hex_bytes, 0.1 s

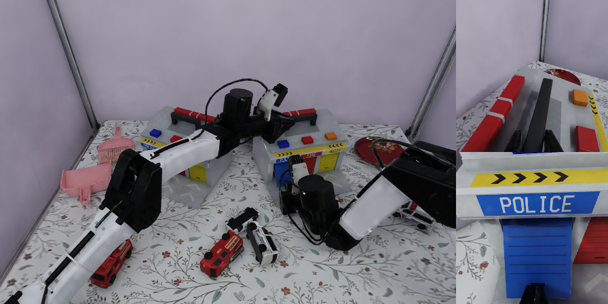R 158 616 595, -22 31 92, 97 -1 24, 0. L 164 488 719, 88 17 45, 46 -2 -89, 19. Camera 657, -1 64 77, 100 1 0

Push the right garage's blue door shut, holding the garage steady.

8007E87D781D80A7EFFFF80581F7FB7DC80E823FFF
